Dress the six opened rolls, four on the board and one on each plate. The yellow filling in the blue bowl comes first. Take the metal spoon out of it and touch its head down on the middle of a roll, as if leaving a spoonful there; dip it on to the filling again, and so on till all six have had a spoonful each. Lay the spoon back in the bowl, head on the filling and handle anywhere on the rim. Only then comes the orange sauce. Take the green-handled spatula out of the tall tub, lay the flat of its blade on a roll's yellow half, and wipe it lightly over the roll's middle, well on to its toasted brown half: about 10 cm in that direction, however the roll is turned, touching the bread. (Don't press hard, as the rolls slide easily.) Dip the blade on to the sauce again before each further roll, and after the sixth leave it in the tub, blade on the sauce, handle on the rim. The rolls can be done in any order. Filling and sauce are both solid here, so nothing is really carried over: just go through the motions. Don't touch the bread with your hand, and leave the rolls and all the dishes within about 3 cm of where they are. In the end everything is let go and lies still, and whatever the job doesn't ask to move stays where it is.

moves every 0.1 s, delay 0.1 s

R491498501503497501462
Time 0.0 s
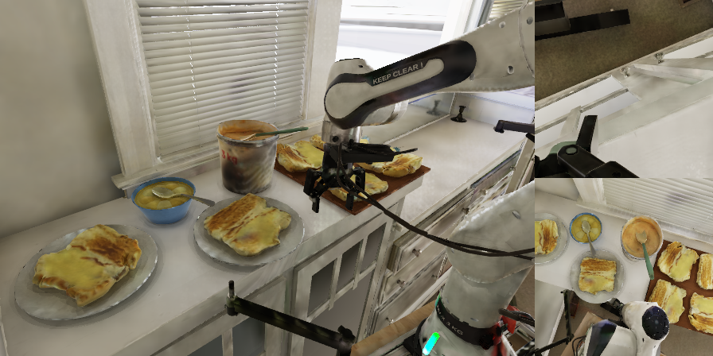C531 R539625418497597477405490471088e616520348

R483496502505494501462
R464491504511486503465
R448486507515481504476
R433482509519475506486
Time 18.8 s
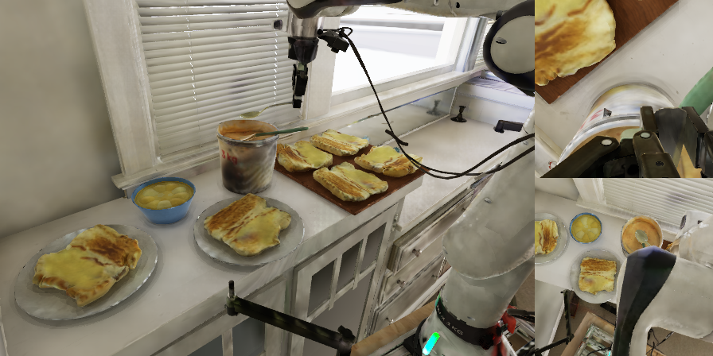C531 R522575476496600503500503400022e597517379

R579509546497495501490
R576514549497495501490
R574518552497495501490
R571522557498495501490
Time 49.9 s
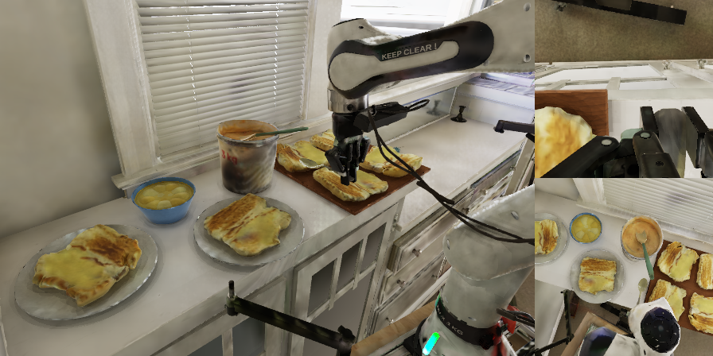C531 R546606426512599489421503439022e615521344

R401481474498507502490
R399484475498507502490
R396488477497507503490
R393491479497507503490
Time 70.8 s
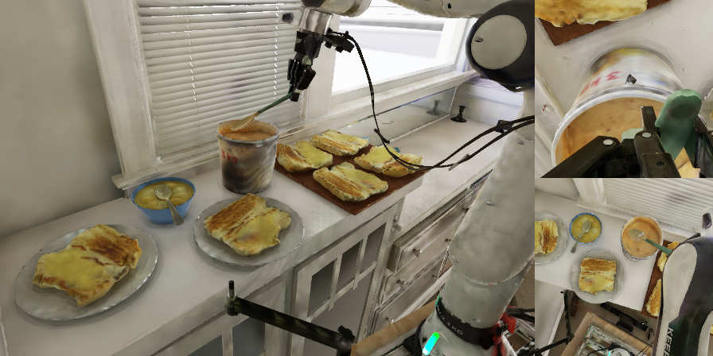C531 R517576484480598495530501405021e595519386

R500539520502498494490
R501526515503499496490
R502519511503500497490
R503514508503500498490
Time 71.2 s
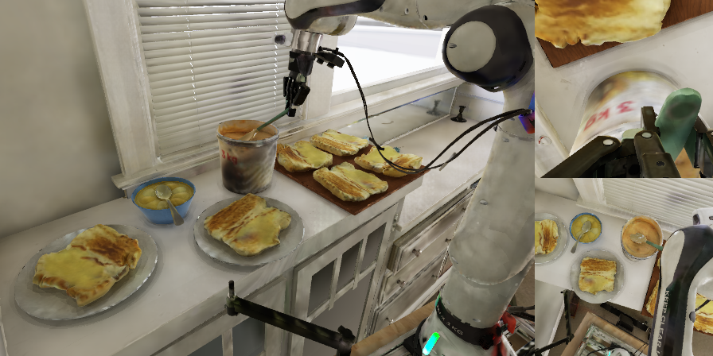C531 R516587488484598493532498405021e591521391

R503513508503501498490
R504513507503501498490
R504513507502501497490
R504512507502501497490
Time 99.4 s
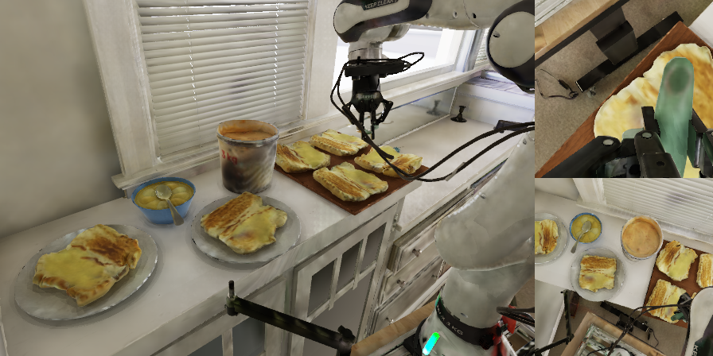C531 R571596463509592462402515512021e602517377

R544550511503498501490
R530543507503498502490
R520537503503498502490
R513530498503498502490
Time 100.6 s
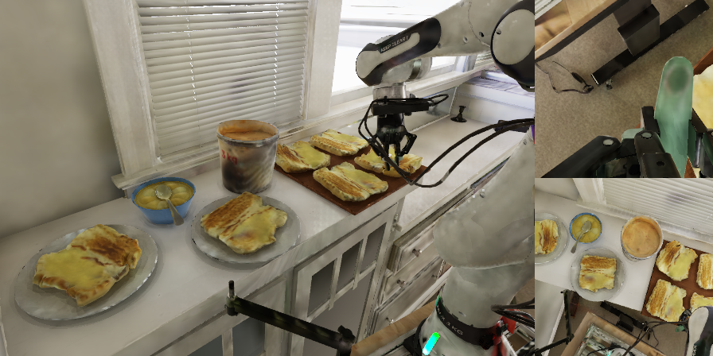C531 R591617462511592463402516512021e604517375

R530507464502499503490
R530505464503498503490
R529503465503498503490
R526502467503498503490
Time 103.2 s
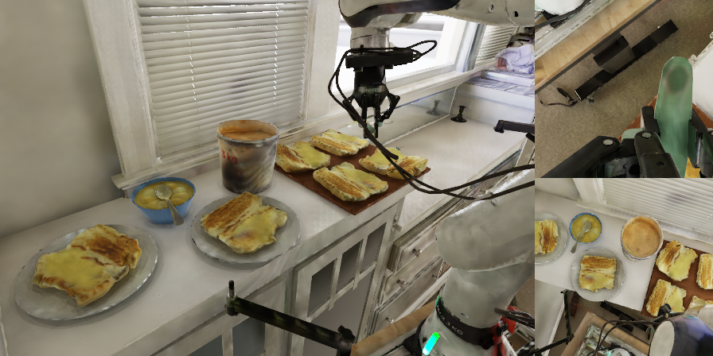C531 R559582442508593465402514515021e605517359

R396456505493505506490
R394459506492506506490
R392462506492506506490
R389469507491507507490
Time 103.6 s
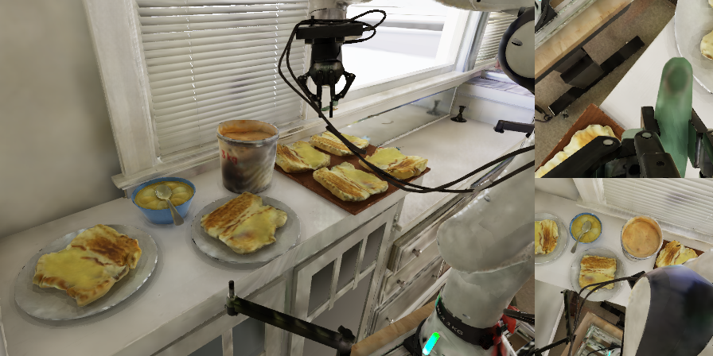C531 R530570442502593462402510520021e598517374

R387475507490508507490
R387490509489510508490
R386503510488511509490
R398524512489512510490
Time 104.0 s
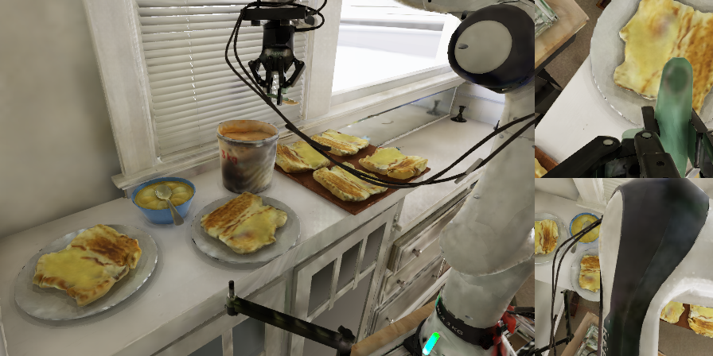C531 R499565443493590457404506527021e587522391

R409540513490512510490
R433549511492510509490
R451551507494509508490
R469542503496507506490
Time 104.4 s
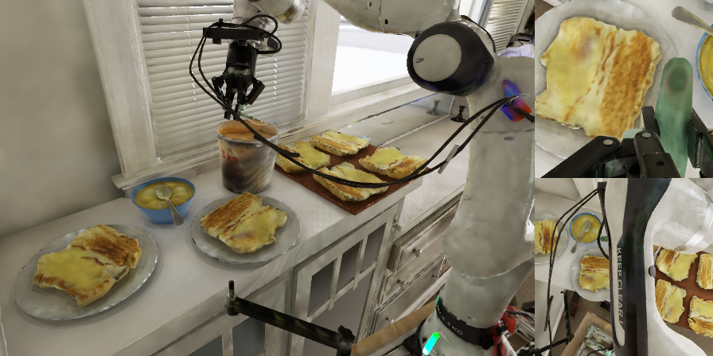C531 R476577447483585450407502536021e578529404

R481534499498506505490
R489523496499504504490
R493516495500503504490
R495511497500502504490
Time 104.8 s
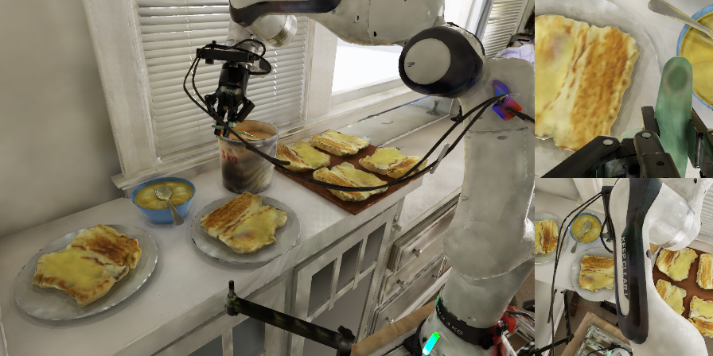C531 R471587448479583448408502540021e576531406

R497508497500502503490
R498506498501501503490
R498505498501501503490
R498505498501501503490
R498505498501501503490
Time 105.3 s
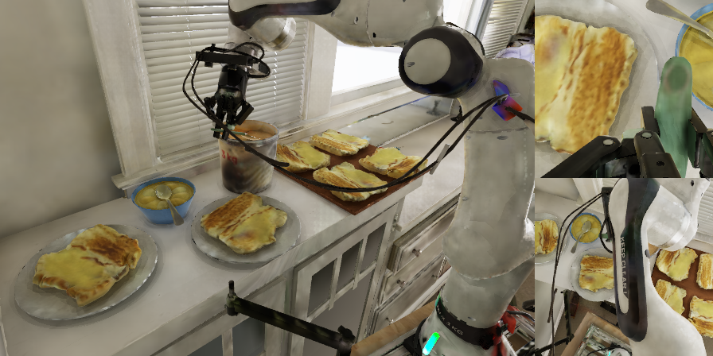C531 R470589448478583448409501541021e576531406

R499504497500501503490
R501503497
R501501497
R501501498
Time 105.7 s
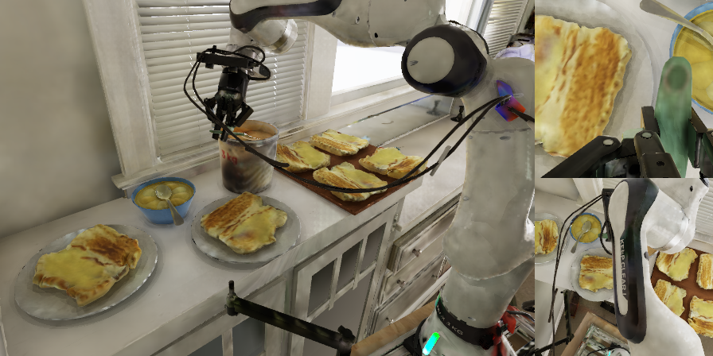C531 R469589448476582449409499542021e577530405

hold
hold
hold
hold
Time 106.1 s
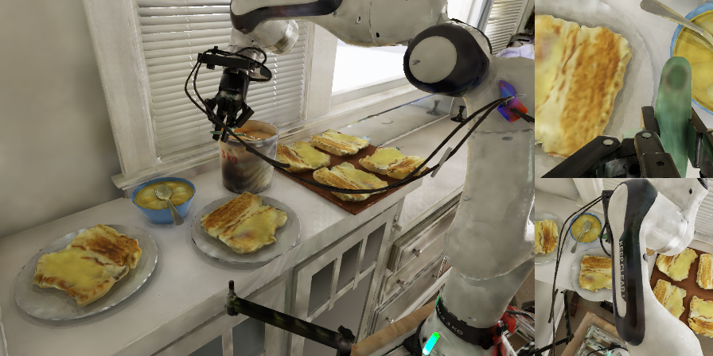C531 R470590447475582449409498541021e577530404

hold
R501490499
R501481499
R507462499
R512445499
R532436499501500500490
R550434498502501500490
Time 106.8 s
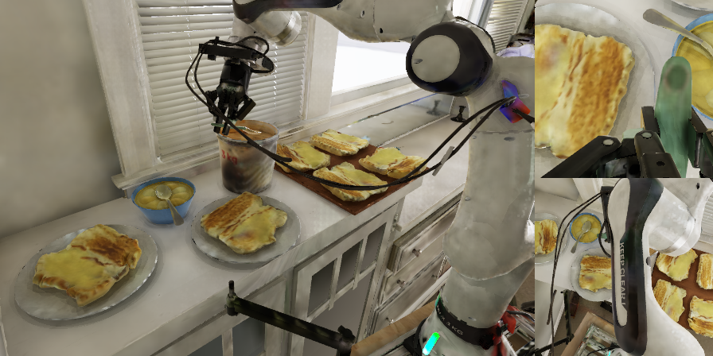C531 R471582446475582449409498541021e579528402

R570454497502501501490
R583473494502501501490
R591500491502500501490
R593518487502500501490
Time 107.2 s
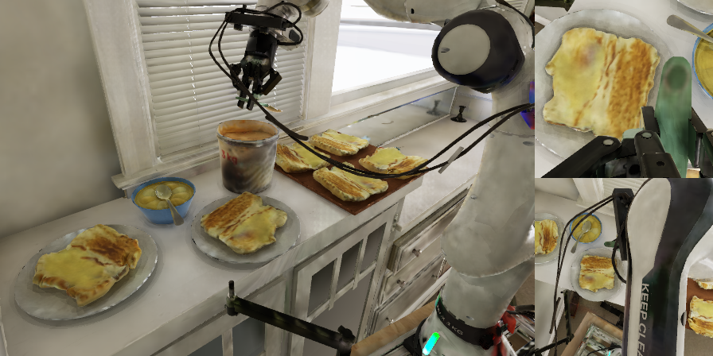C531 R489568447473583451410496542021e587522393

R591532484502500501490
R588539482503500502490
R583545482503501502490
R578548484504501503490
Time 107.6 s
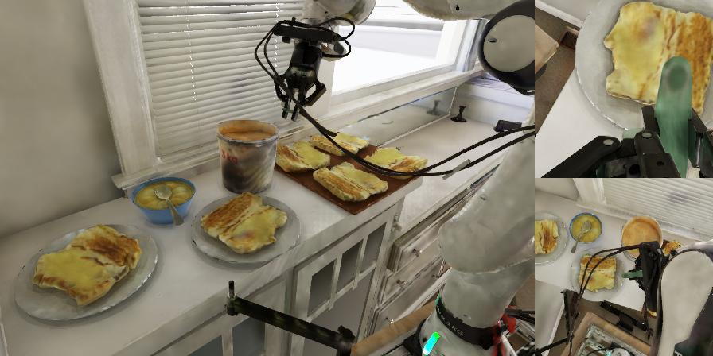C531 R515576444472583451410495542021e598517378

R575552485505501502490
R573555486506500502490
R569559488506500501490
R566561489507500500490
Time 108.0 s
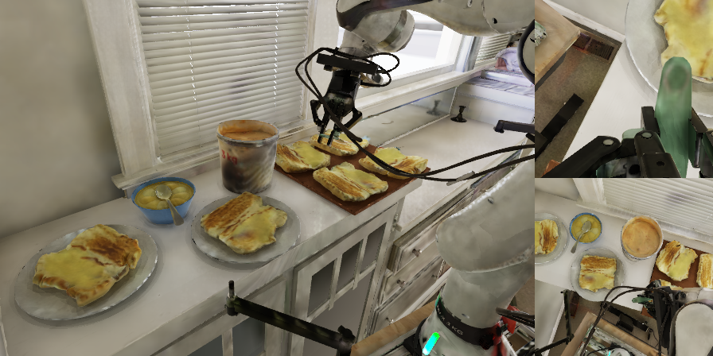C531 R537590440468582452411490544021e605517365

R553558490506499499490
R543554491506499498490
R527544493505498497490
R517535496505498496490
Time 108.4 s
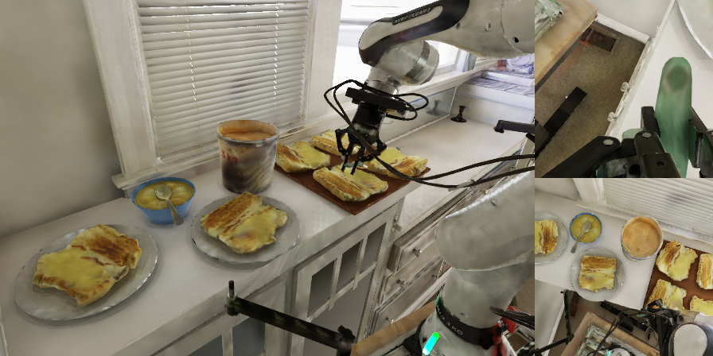C531 R551608436465582455412487545021e608517357

R508526499505498496490
R502519501505497496490
R497514499504497496490
R492512498503498497490
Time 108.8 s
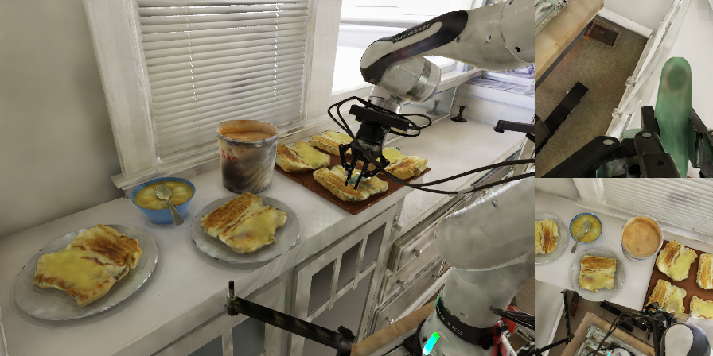C531 R553616434465583456412487545021e608518355

R485511494503498497490
R478509490502498497490
R471505486502498498490
R468501484501499498490
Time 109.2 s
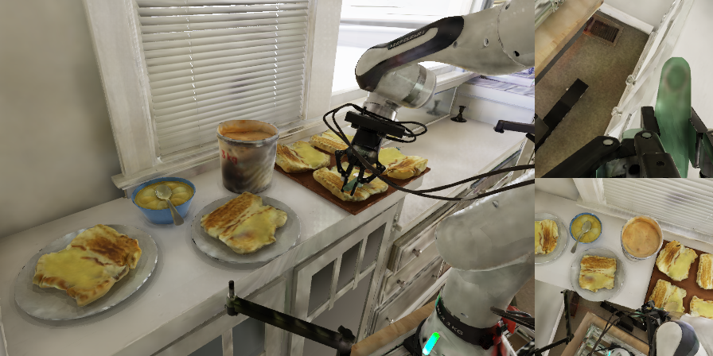C531 R550619432466583457411487544021e608518355

R466498483
R466495483502500497490
R466494484502500497490
R466494484502500497490
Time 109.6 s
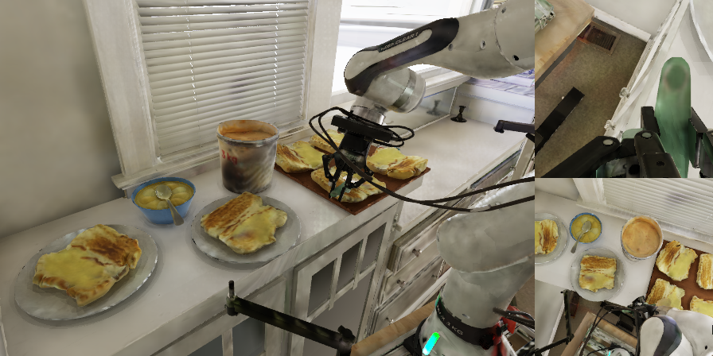C531 R541619426466583456411487544021e608518353

R469495486502500498490
R472497488502500498490
R479498493502500498490
R484499496502500498490
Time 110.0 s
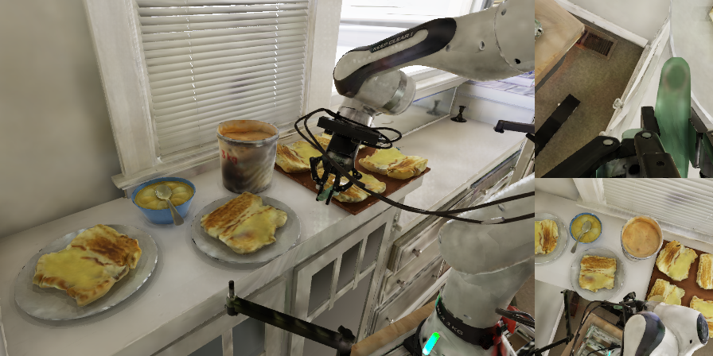C531 R533618421466583456411487544021e609519352

R488501498
R490503499
R491504499
R491504499
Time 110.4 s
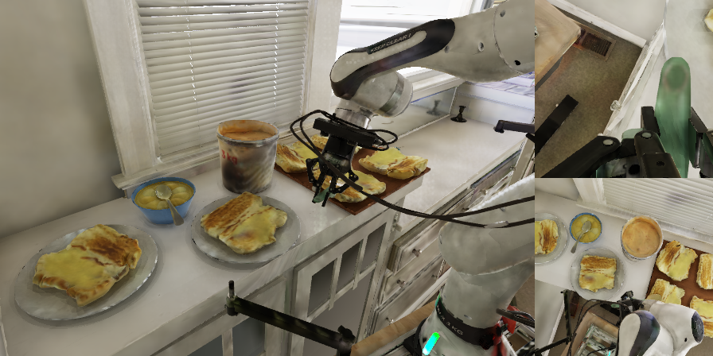C531 R531619420466584457411487544021e609519351

R491502499
R492501499
R489492499
R487483498
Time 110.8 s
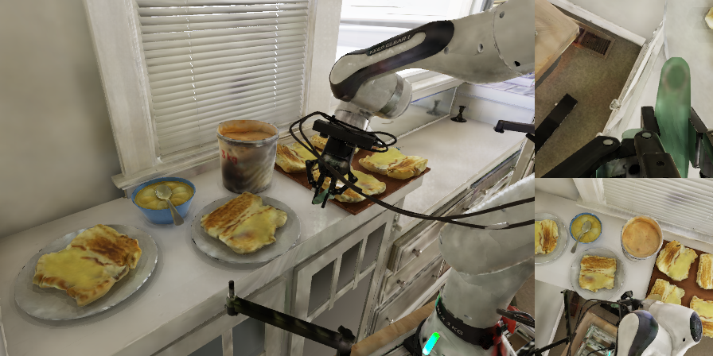C531 R531619420466584457411487544021e609519351

R476467498500499498490
R467451499499498497490
R455434502498498497490
R447425505497497497490
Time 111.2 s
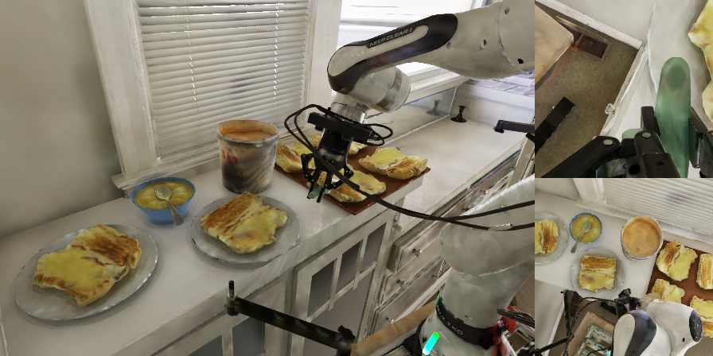C531 R526613419466584457411487544021e609519351

R441422510496497496490
R438423515495497496490
R435427521494497495490
R434430526493496495490
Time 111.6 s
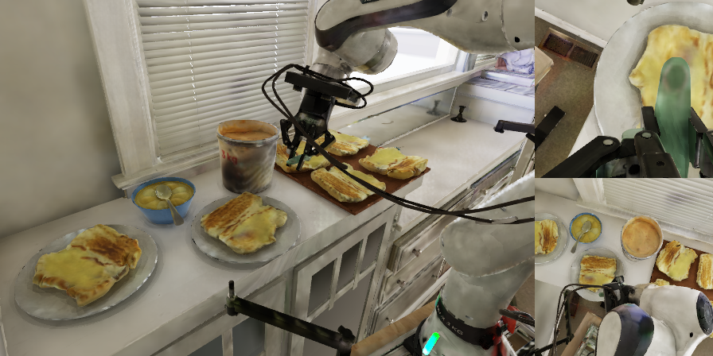C531 R512591420466583456411487544021e607518355

R432434532493496495490
R431437537493495495490
R429448545493495494490
R427458552493495493490
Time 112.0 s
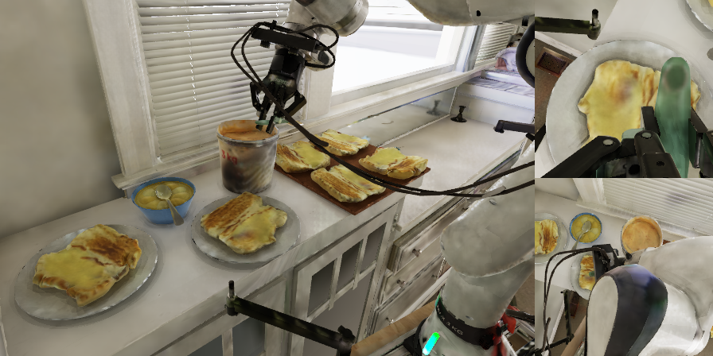C531 R495571426466581452411489544021e598517371

R432490558493495493490
R437519561493495494490
R452549554495496494490
R466567544496497495490
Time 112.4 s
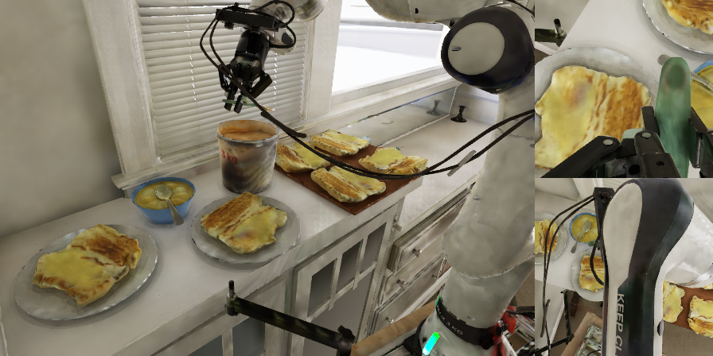C531 R477569439469579446410494542021e585523393

R478564530498498496490
R485555520501498498490
R491537513503498499490
R495525508504498499490
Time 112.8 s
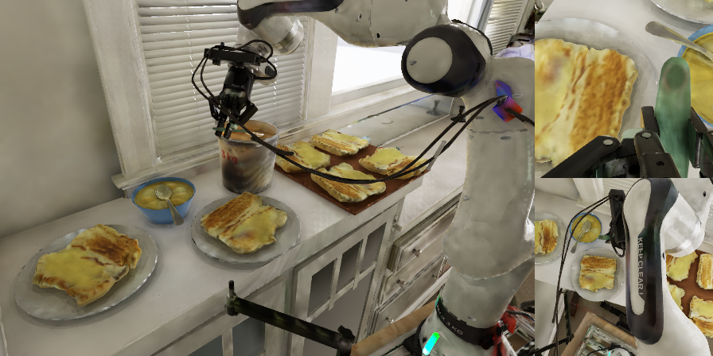C531 R471588447472576441409499542021e578530405

R498513506504498499490
R499508507504498500490
R500506507504498500490
R500506507504498500490
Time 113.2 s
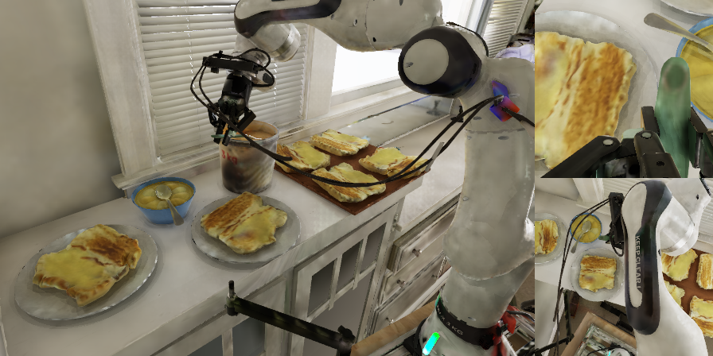C531 R470592447473576441409500542021e577531406

R500506507504498500524
R500506507504498500524
R500504505503498500524
R499502503501499499515
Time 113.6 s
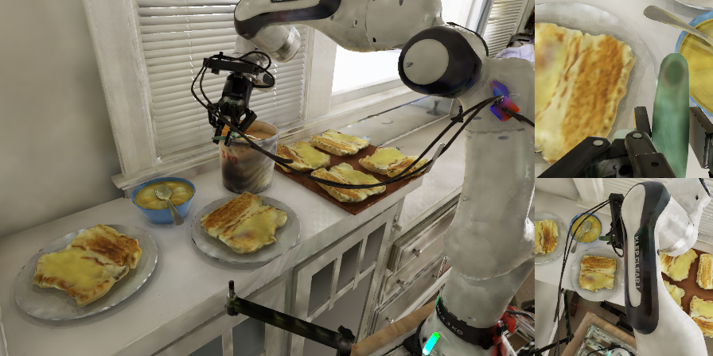C531 R470593448473578443409498541034e577531406

R498500501500500499505
R498499501
R498498502
R499498502
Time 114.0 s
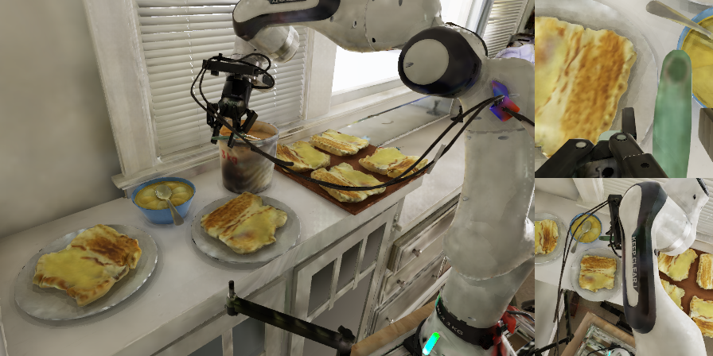C531 R471594448474578444408498540045e577531406

R499497503
R499498502
R499498501
hold
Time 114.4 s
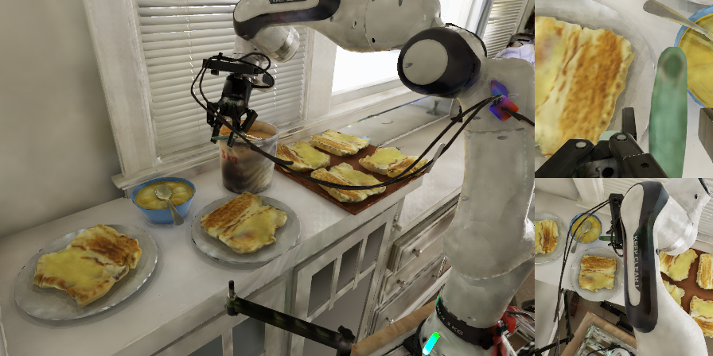C531 R470593449474578444409498540045e577531407

hold
R501499498
R502499498
R502500498
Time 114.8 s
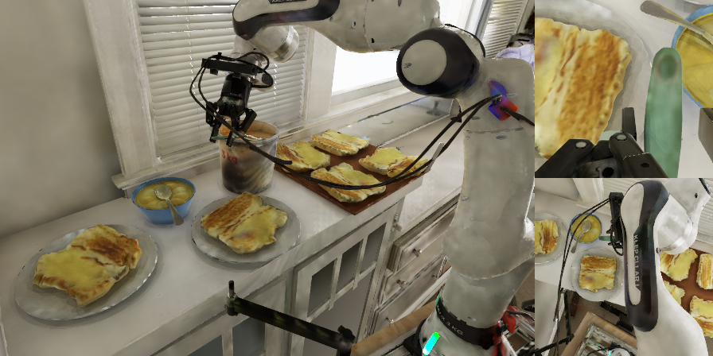C531 R470593449473578444409499541045e576532407

R502500498
R502500499
hold
R501492499
R500484498
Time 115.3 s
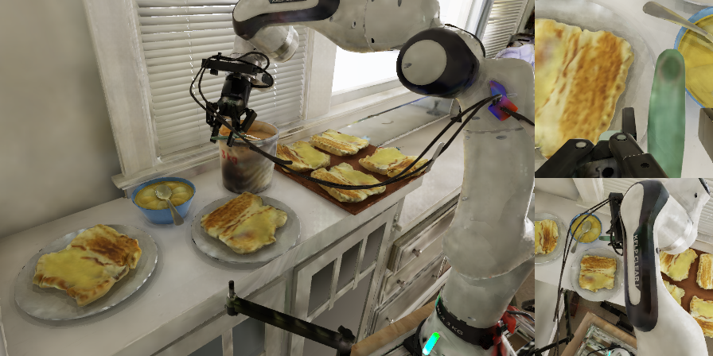C531 R470593448474578443409499540045e576532407

R498472494
R495464490
R493462483
R491462478
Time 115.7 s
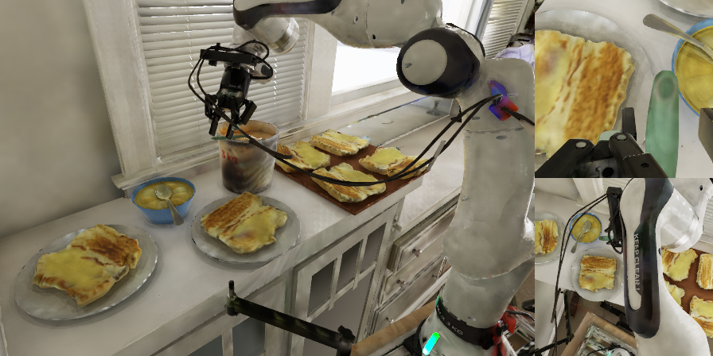C531 R470586447474578443408499540045e576532407

R491468475
R491474475
R494483481
R496490488
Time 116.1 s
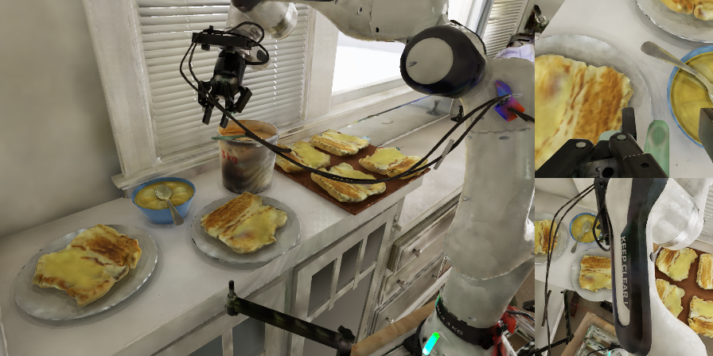C531 R467577442475579444408499540045e576531405

R498495493
R499497496
R499497496
R499497496
R499497496
R499497496
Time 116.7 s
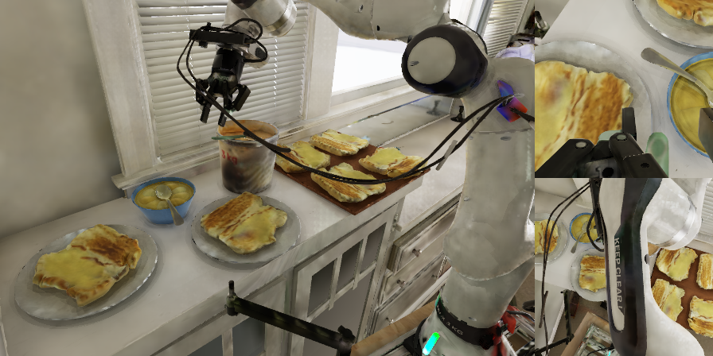C531 R466576440475579444408499540045e576530404

R500498497
R501499498
R502500499
R502501499
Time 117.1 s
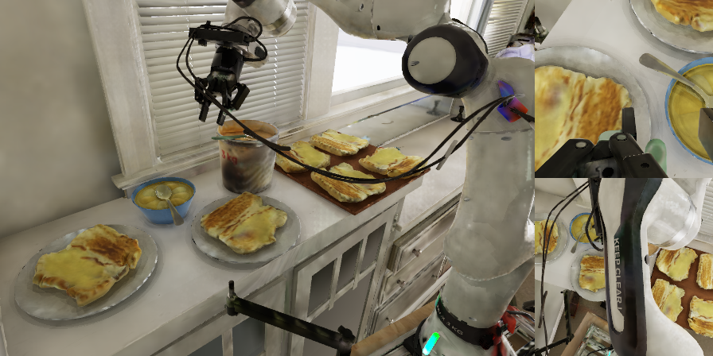C531 R466575439474578443408499540045e576530404

R502502499
R501502499
R501502499
hold
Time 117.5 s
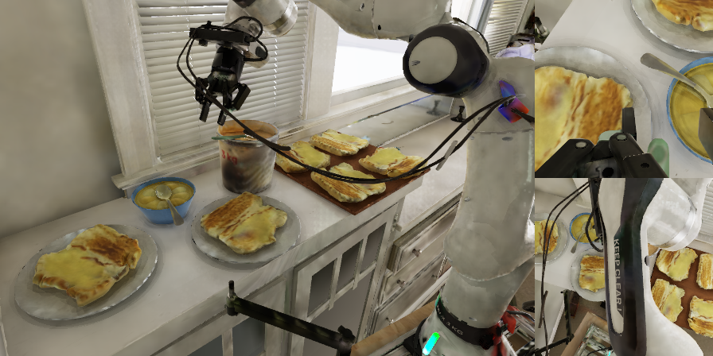C531 R466575439474578443409499541045e576530403

hold
hold
hold
hold
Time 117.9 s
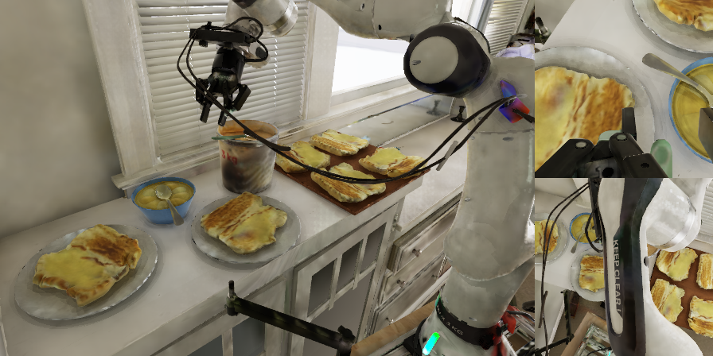C531 R467576439474578443409500541045e576530403

hold
hold
hold
hold
